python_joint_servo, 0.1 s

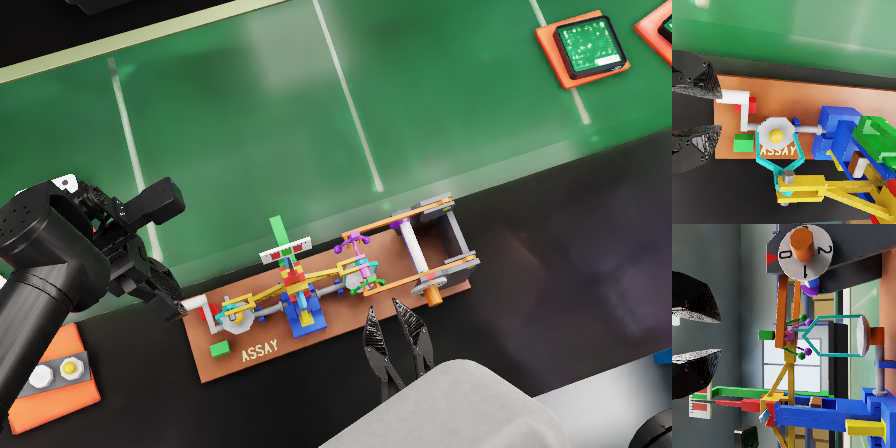R joints 32 -21 41 -105 -162 30 52, 288 -78 203, 99 1 14, -1 100 0, 27. L joints -67 41 -85 -75 17 38 -79, 415 198 78, -39 -30 -87, -91 -5 42, 27. Camera 153 38 1142, 28 -9 -96, -32 -95 0
right.servo_j([0.556, -0.364, 0.709, -1.830, -2.834, 0.531, 0.910])
right.gripper.move(0.027)
left.servo_j([-1.173, 0.708, -1.491, -1.313, 0.301, 0.663, -1.387])
left.gripper.move(0.027)

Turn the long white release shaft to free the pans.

right.gripper.move(0.028)
left.servo_j([-1.182, 0.678, -1.504, -1.262, 0.287, 0.635, -1.410])
left.gripper.move(0.026)
